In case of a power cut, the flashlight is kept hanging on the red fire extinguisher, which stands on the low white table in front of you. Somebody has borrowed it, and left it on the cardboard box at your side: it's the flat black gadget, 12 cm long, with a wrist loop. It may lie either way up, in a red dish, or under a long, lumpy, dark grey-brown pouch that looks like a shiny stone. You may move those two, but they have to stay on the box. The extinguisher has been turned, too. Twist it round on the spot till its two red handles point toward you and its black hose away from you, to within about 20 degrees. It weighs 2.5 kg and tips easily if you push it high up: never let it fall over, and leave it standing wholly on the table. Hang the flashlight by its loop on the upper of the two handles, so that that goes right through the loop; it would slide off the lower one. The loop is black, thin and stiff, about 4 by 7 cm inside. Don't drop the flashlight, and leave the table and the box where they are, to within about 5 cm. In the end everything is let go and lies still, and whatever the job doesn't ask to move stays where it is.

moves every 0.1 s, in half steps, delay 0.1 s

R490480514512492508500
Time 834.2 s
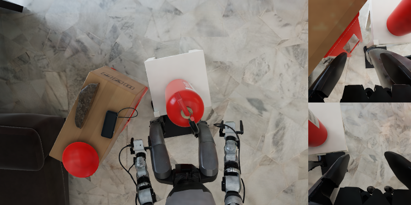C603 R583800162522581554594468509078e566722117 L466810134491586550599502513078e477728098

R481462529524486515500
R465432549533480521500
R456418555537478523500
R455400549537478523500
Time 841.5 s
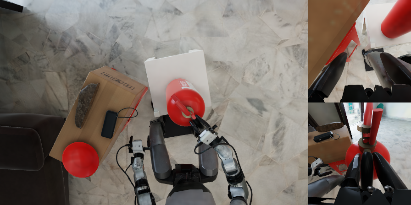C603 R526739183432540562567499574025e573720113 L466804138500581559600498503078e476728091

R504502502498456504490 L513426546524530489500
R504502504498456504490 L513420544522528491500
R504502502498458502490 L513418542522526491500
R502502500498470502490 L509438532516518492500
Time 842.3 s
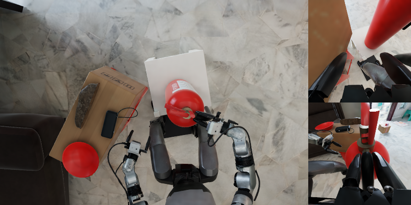C603 R527739186412539526529501596024e576713129 L470782150528565570595491470078e471726083

R502504498500472500490 L513426528514522492500
R502504500500476500490 L509430526514520494500
R502504500500478500490 L513430526514520494500
R500504500500478500490 L515424528514520494500
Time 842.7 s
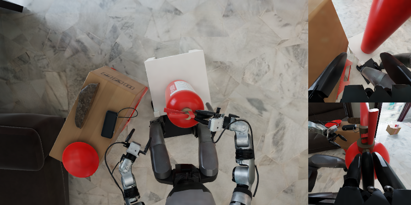C603 R528739186408538512513501599023e571708137 L473770155541558570589490456078e467724084

R498504498500480500490 L511426528512520494500
R498504496500488498538 L513424526512520494500
R498504492500492498538 L515420528514522494500
R496500496502496500530 L513422526514520494500
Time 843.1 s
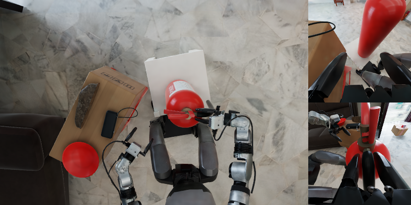C603 R528740186408539505506502600049e568705142 L476758159552553567582490444078e463723086

R494494500502496500511 L515422526512520494500
R494494502 L515420526512520494500
R494496500 L515424526512518494500
R498482502504504502500 L517424526512518494500
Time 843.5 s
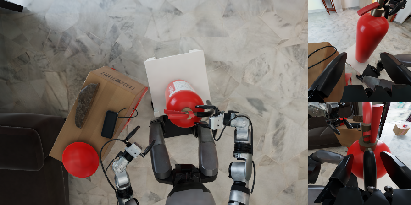C603 R528740186408539504505502600060e568705142 L479747163561547563575492434078e460721090

R498468502506508506500 L519422529512520496500
R498458506508510508500 L519428525510520496500
R524434515510518512500e555492472 L527422527510522496500
R555418520512526514500e569482464 L535410533512526496500
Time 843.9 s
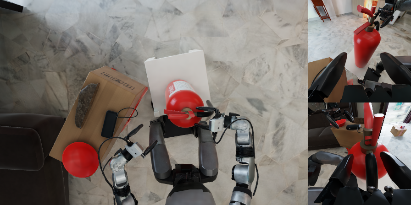C603 R529736186408538509509500600060e573707137 L483735168570542558566494425078e457719098

R570438508508526514500 L539414535512526498500
R566466502504524514500 L535432529508522498500
R580480508504528510500 L531444527504518498500
R556482510506520506500 L519460519504510498500
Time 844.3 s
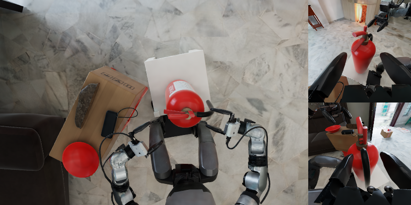C603 R543730186409533525526498596060e583706130 L491721175579538548552499415078e456714109

R558486506506520504500 L525464525504510496500
R570490502504522502500 L533462533504510496500
R588492502504528502500 L541454541506514496500
R560488506504520504500 L523470527502508500500
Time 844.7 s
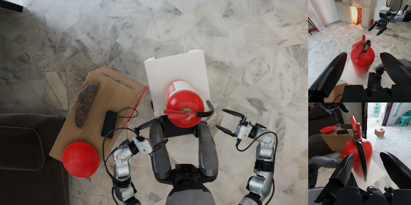C603 R552730186412533534536498593060e587705126 L496716179583536543546499411078e458711116

R562492502504520502500 L527480529502506500500
R574494498502522502500 L535480535502506500500
R582496496502526500500 L541476541504508500500
R566494500504522502500 L529480533504506500500
